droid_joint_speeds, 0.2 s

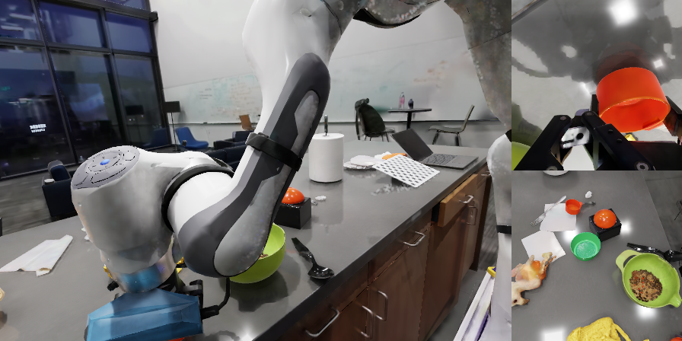R joints 28 20 18 -124 -44 141 111, 431 377 24, 29 -18 -94, 52 85 0, 64. Camera 27 487 397, 74 -62 -25, -66 -75 -8

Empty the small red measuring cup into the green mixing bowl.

[0.00, 0.00, 0.00, 0.00, -0.01, 0.02, 0.00, 0.65]
